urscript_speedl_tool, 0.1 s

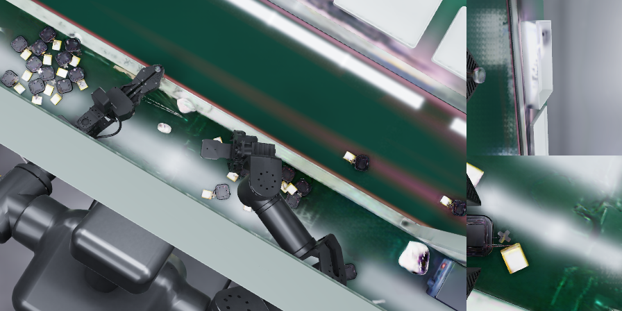R -4 1477 80, -21 98 2, 10 0 99, 63. L -210 1392 301, 70 21 68, 70 -3 -71, 5. Camera 1507, 0 100 5, 100 0 0

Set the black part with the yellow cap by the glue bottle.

speedl(in_tool([0.003, 0.007, 0.052, 0.00, 0.00, 0.00]), a=5) # right
rq_move(104) # right
speedl(in_tool([0.090, 0.010, -0.033, 0.00, 0.00, 0.00]), a=5) # left
rq_move(255) # left
